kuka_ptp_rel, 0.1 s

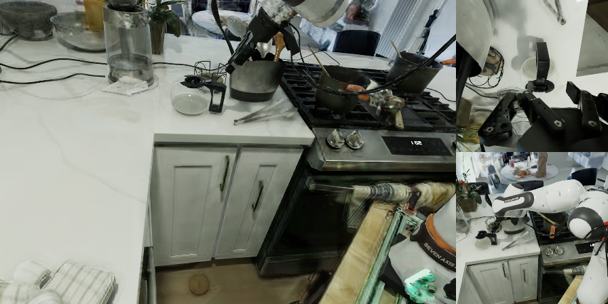R joints -4 4 4 -117 30 144 -56, 667 50 166, 41 29 -86, -58 81 0, 62. Camera 215 635 445, 44 -64 -63, -74 -66 15

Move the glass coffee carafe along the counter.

PTP_REL {A1 0.00, A2 -0.07, A3 -0.03, A4 -0.10, A5 0.05, A6 0.00, A7 -0.06}
GRIP(61.5)
